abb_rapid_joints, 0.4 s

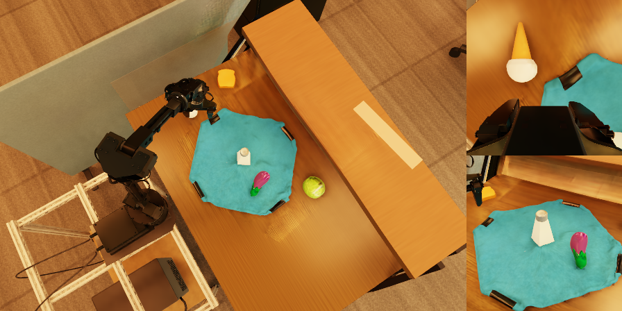R joints 31 6 23 1 61 -26, 252 154 82, -3 0 -100, 84 -55 -2, 55. Camera 126 -223 986, 15 23 -96, 84 -54 0
MoveAbsJ [31.2,5.8,22.5,0.7,61.0,-26.1], vmax, fine, tool0;
g_MoveTo 55.1;

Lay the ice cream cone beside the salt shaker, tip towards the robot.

MoveAbsJ [36.2,8.6,20.4,0.9,59.8,-22.5], vmax, fine, tool0;
g_MoveTo 56.0;
